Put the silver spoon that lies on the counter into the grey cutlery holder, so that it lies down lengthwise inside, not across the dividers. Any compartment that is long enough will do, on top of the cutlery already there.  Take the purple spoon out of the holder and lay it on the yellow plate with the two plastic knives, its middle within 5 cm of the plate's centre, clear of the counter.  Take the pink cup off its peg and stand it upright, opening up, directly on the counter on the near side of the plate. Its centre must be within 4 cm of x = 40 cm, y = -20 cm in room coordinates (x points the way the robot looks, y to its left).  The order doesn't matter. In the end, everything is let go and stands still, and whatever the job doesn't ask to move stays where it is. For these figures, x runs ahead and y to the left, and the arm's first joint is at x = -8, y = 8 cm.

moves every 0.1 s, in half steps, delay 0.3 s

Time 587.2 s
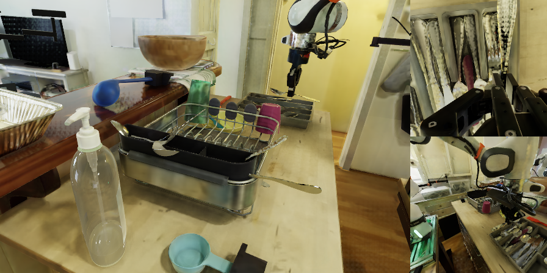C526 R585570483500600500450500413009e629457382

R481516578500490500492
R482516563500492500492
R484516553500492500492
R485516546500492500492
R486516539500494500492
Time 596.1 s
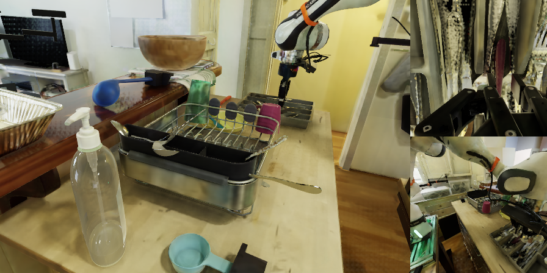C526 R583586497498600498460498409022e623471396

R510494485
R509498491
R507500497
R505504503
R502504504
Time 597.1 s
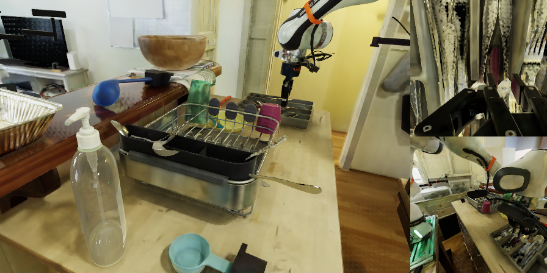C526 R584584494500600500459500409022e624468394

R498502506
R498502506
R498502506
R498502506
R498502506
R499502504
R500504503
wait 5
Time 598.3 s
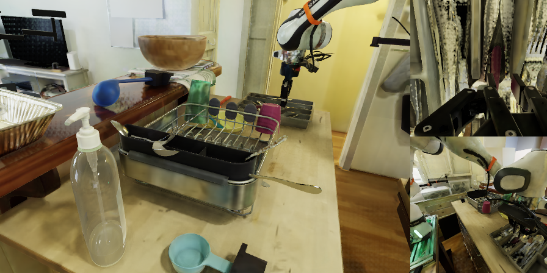C526 R584585495500600500459500409022e624468394

R476498513495500507500
R451496527492500514500
R430496539488502521500
R424500541485502524500
R428502539485500524500
R437504533488498521500
R452502522488498516500
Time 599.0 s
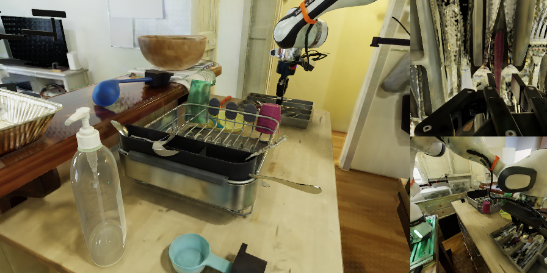C526 R579584499496600499458497409022e623471397

R456500517490498515500
R459498512490498515500
R462496512491498516500
R464496509492496514500
R468496507492496514500
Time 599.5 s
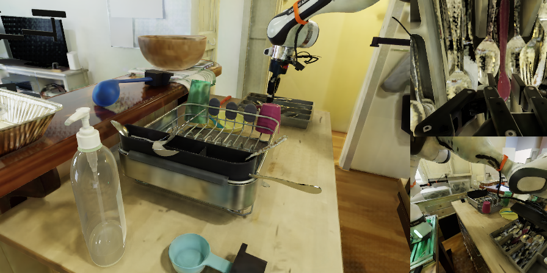C526 R571584504489599495457490410022e622479403

R468496507492496514500
R469496505491498513500
R472496505492498511500
R477496501493498510500
R480496498493498510500
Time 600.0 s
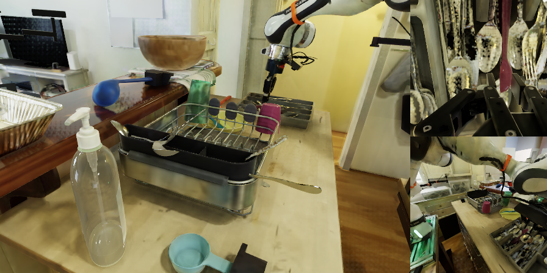C526 R567584507485599493458487410022e622483406

R482496494493498510500
R485494494494498508500
R486494492494498508500
R487494491494498508500
R490494493495498507500
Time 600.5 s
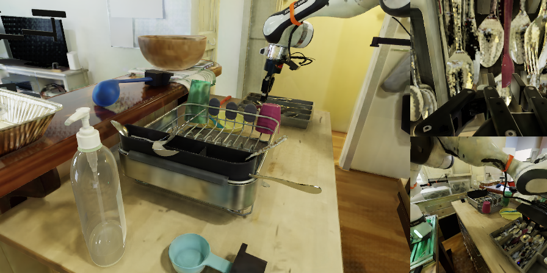C526 R566585508484598492458486410022e622486407

R493496495497498505500
hold
hold
hold
hold
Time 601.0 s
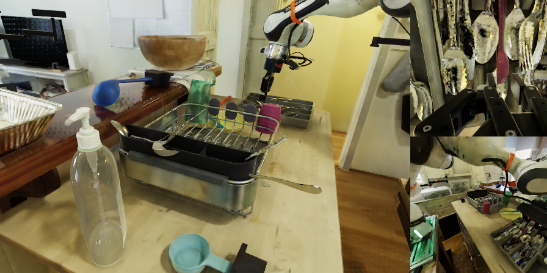C526 R564584507481598490459482410022e623486407

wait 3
R498506499507500497506
R497510498511500495506
R495516494515500493500
R496520492519500491500
R501518488518500488500
R509516487517500487500
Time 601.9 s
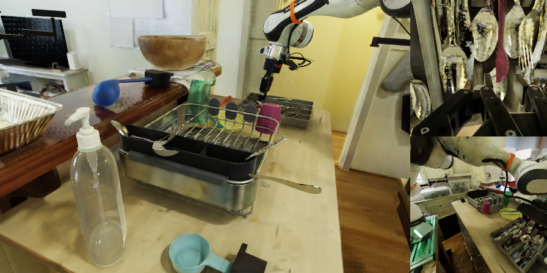C526 R563584507480598490460483410029e622486407

R515510486514502488500
R517508487513502489500
R518506488511504491500
R518508488511504491500
R518502488510504490500
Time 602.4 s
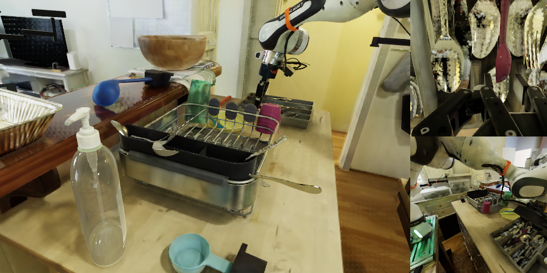C526 R560589507482598497461489409029e620486406

R517504490509504491500
R517504490509504491500
R517506493507504490500
R517510493506504492500
R513510495506504492500
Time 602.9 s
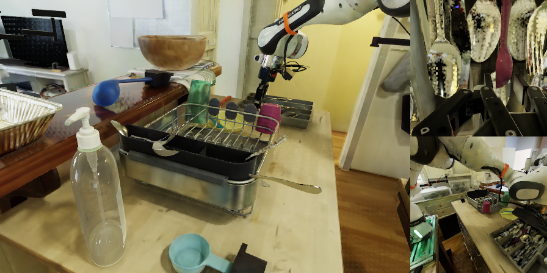C526 R559592506482598499461492408029e619486405

R514508498507504493500
R513506499507504493500
R513504499507504493500
R511502498507504493500
R511502498507502493500
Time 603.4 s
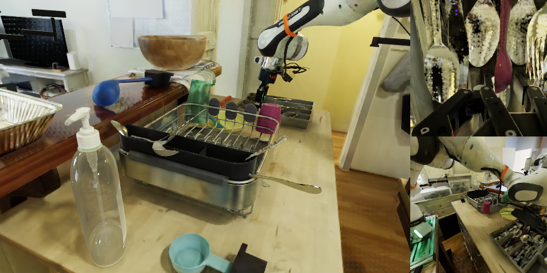C526 R560594506483599499460492409029e619486405

R511502498507502493500
R511500495505502493500
R509496494503502495500
R508492496
R505490496
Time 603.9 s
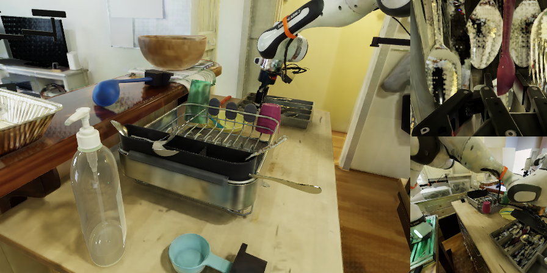C526 R560595506484599501460495409029e618486405

R505492496
R504496498
hold
hold
R497504500
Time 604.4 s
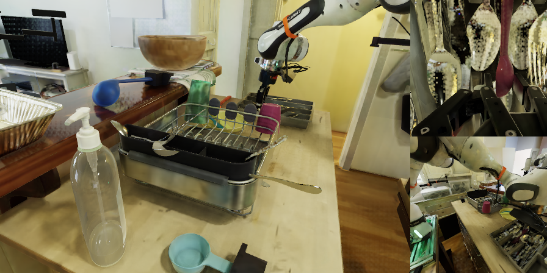C526 R561594505486599503459497409029e618484404

R496502502
R498502503
R498502503
R496502502
R496502502
R498502503
R498502503
R498502503
R496502502
R498502503
R498502503500500500472
R498502503500500500472
R498502503500500500475
R498502503500500500484
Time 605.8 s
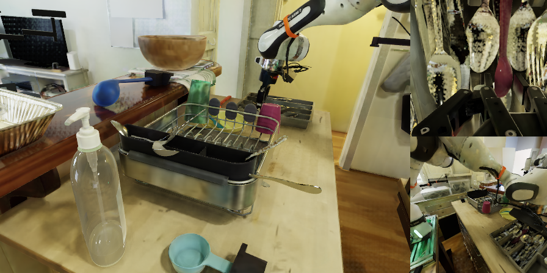C526 R562594505486599502459496409027e618484403

R499502504500500500493
R501502506500500500494
R502502504500500500494
R502502504
R502502504
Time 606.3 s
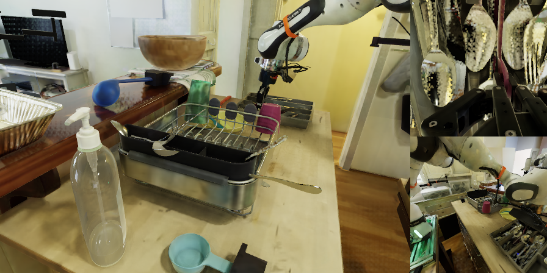C526 R561594505486599502459496409007e618484404

R502502504
R502502504
R502502504
R503502502
R503502502
R503502502
R503502502
R503502502
R503502502
R503502502
R503476502
R503450502
R503408502500512500494
R505376493498522499494
R481380474497534498494
R455396456497542498494
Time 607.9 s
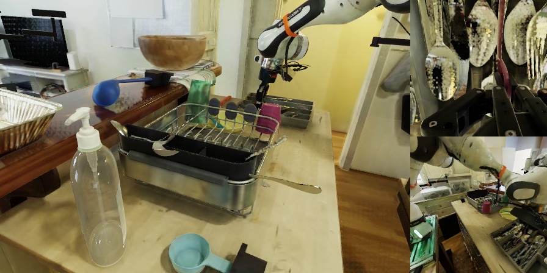C526 R560592507486599504459497409007e618483403

R456434451496534495494
R442468444496530495494
R439490444496530495494
R431498445498532496494
R450500457498524496494
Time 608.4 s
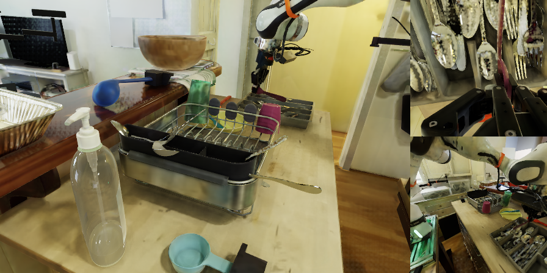C526 R554575506486599507442498418007e617478399

R445502460500524497494
R438504466500528497494
R427506465501532496494
R444504472501526496494
R441506470501524496494
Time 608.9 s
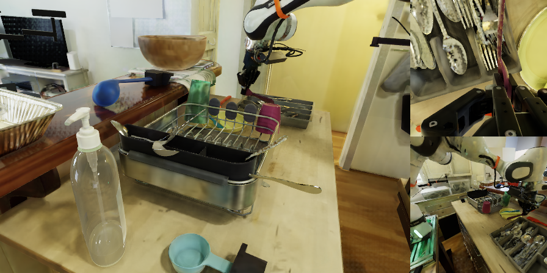C526 R542575499488599508430498429007e611479395

R445504473500524497494
R447502474500524497494
R453500473500522497494
R463500476499518494494
R471498479499516494494
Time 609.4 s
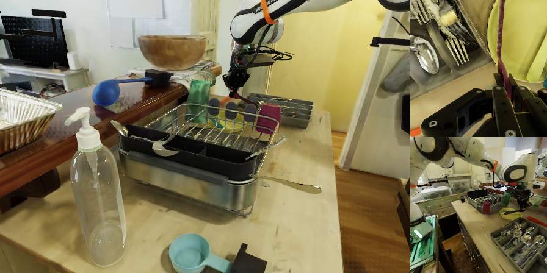C526 R529577494490599511420498440007e606483393

R477498484498514496494
R482496484498512496494
R485496487498510496494
R486496485498510496494
R486496485498510496494
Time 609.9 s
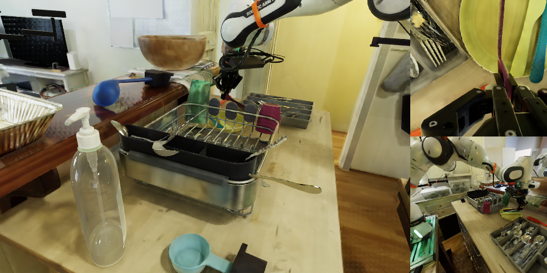C526 R521578491491599512414499448007e602487392

R486496482500510497494
R490494486501508496494
R497494488499506494494
R500492490
R504492491
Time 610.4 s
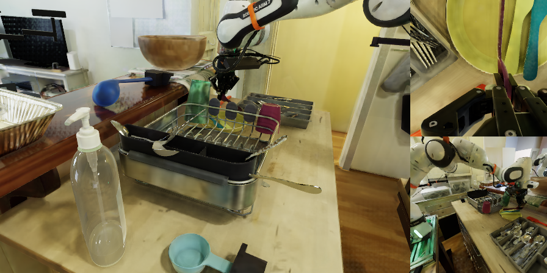C526 R518579490492599512412499453007e600489392

R504492491
R505492489
R503492490
R501494491
R502496494
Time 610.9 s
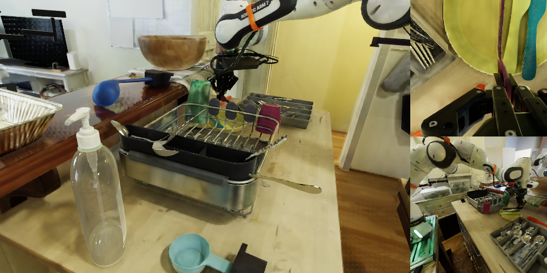C526 R518579490493599513411500454007e599490392

R502498497
R504498498
R504498498
hold
hold
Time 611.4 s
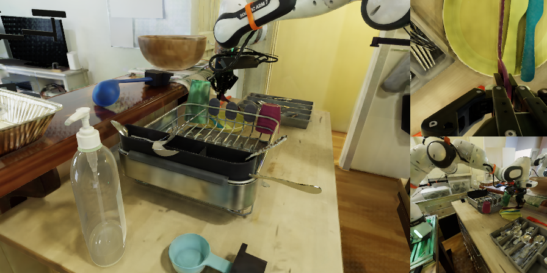C526 R518578489495599512411501455007e599490391

hold
hold
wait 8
R496500499
R496500499
R497500500
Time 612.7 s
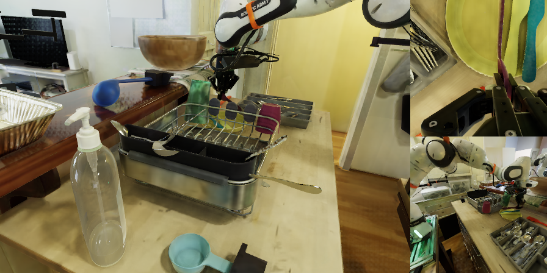C526 R518578488495599512411501455007e599489391

hold
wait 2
R500520503489498512494
R503538502478498521494
R507556505474498526494
R508562513475498524494
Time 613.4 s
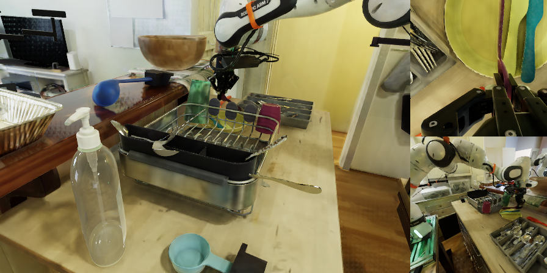C526 R518578488494599512411500455007e600489391

R502562514480498520494
R493550510487498515494
R486544510493500510494
R482536512497500508494
R481532513500500507494
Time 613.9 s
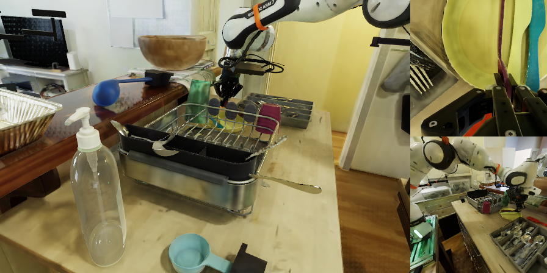C526 R521586487483599497412484455007e604491397

R481532516501500506494
R484532518501500506494
R486532520
R488532521503500507494
R486528522503500507494
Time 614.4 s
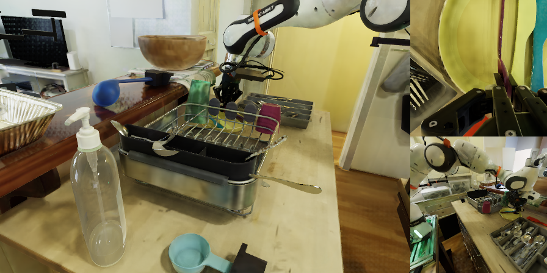C526 R521591486482598494412481456007e604493398

R488522521
R487516518
R487514518
R487514518
R487514518
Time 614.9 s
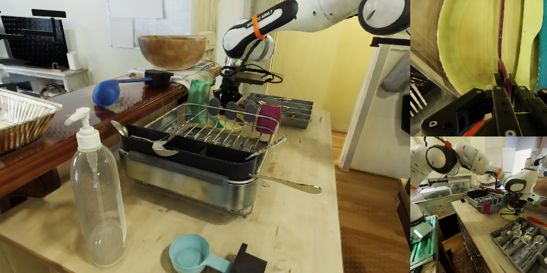C526 R521593486481598494413481455007e604495399

R490514517
R492510514
R494506508
R495500504
R497496500
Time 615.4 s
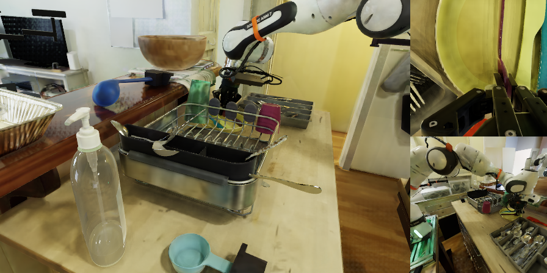C526 R520595488479598495413479455007e603496399

R500496497
R502496497
R503498495
R503498495
R503498495
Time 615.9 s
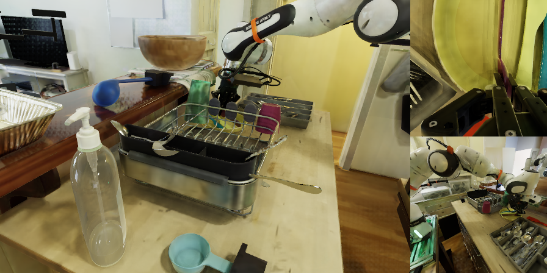C526 R519595489478598495413479455007e603498400

R503498495
R503498495
R503498495
R503498495
R503498495
R503498495
R503498495
R503498495
R503498495
R503498495
R503498495
R502498497
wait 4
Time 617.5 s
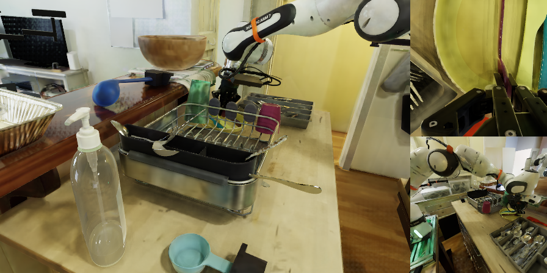C526 R519595489479598495413479455007e603498400

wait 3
R500500500501500498540
R500500500501500498540
R497474500501500498540
R496448499501500498540
R498418496502494504540
